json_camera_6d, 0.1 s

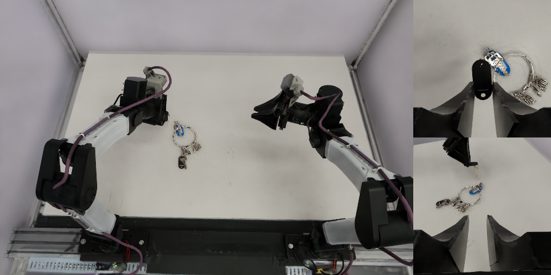R 145 -75 874, -93 -25 26, 35 -81 47, 19. L -150 -73 1024, 35 -19 92, 92 23 -30, 21. Camera 956, 0 -50 -87
{"right": {"position": [0.145, -0.075, 0.874], "rotation": [-0.089, -0.529, -0.844, 0.352, -0.809, 0.471], "gripper": 0.019}, "left": {"position": [-0.150, -0.073, 1.024], "rotation": [0.158, -0.954, -0.255, 0.923, 0.234, -0.305], "gripper": 0.021}}

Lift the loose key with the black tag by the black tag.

{"right": {"position": [0.144, -0.074, 0.875], "rotation": [-0.090, -0.535, -0.840, 0.352, -0.806, 0.476], "gripper": 0.019}, "left": {"position": [-0.127, -0.088, 0.987], "rotation": [0.279, -0.852, -0.443, 0.777, 0.471, -0.417], "gripper": 0.016}}
